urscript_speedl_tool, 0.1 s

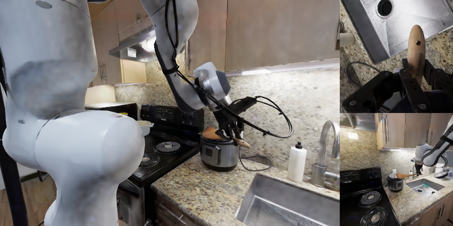R 277 222 547, 45 89 2, -85 44 -28, 22. Camera 496, 0 17 99, 100 3 0

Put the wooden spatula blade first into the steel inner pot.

speedl(in_tool([-0.057, -0.133, -0.016, 0.24, 0.16, -0.11]), a=5)
rq_move(254)
